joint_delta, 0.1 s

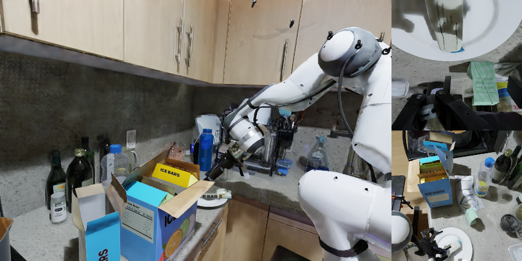R joints 78 -18 -112 -136 54 152 -111, 514 -246 118, 60 32 -73, -44 90 3, 73. Camera 90 469 478, 57 -81 -17, -81 -58 7

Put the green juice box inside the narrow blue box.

R648550422525345539730499
